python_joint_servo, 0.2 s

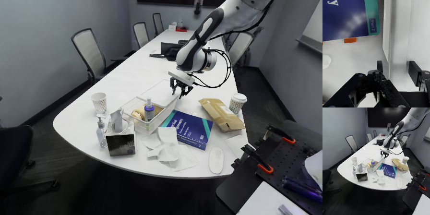R joints -2 48 0 -104 16 163 52, 678 -21 123, 19 10 -98, 92 32 21, 45. Camera 131 572 597, 62 -53 -58, -63 -78 4
arm.servo_j([-0.041, 0.838, -0.002, -1.813, 0.287, 2.838, 0.899])
arm.gripper.move(0.045)

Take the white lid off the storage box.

arm.servo_j([-0.035, 0.840, -0.006, -1.819, 0.285, 2.841, 0.903])
arm.gripper.move(0.004)
